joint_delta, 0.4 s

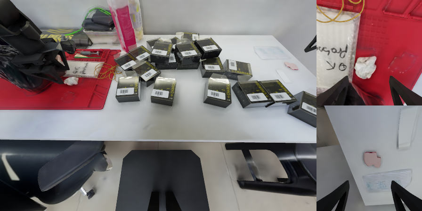R joints -109 71 113 -71 82 7 -77, 570 -558 82, 17 -2 -99, 14 99 1, 64. L joints 109 -67 -114 96 84 -54 -75, 486 356 51, 1 -1 -100, -99 -12 -1, 64. Torso joints 140. Base. Camera 220 24 299, 49 0 -87, 0 -100 0

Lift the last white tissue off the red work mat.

R499500501502499500500501 L493500499498494507504495 B500500500
